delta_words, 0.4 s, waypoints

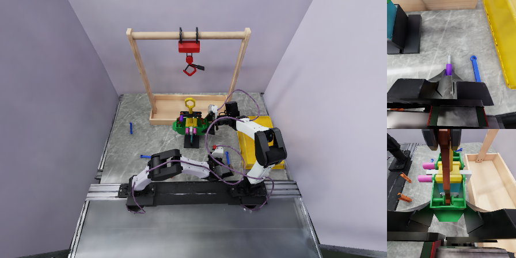R 60 807 519, -96 27 5, 5 0 100, 70. L 129 933 370, 13 46 88, 99 -4 -12, 16. Camera 968, 0 85 53, 100 0 0

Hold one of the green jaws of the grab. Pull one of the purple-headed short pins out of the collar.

R up 1 away 1 tipaway 0 close 41 L left 6 down 12 tipnear 1 tipleft 2 close 16
